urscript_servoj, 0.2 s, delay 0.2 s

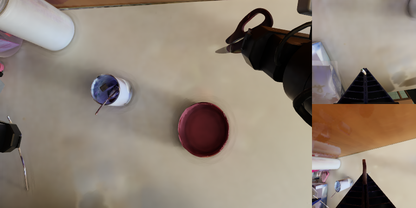R joints -25 -42 -4 -114 -62 80 -52, 464 -200 237, 58 44 -69, -3 -83 -56, 6. L joints -27 66 -26 -120 66 94 54, 292 289 123, 3 0 -100, -18 -98 0, 3. Camera 303 -200 861, 7 24 -97, 2 -97 -24
servoj([-0.4441, -0.7299, -0.0741, -1.9857, -1.0809, 1.4007, -0.9090]) # right
rq_move(241) # right
servoj([-0.4695, 1.1602, -0.4532, -2.0891, 1.1510, 1.6400, 0.9349]) # left
rq_move(248) # left

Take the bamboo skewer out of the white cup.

rq_move(255) # right
servoj([-0.5721, 1.0411, -0.6170, -1.8351, 1.0628, 1.5365, 1.0133]) # left
rq_move(255) # left
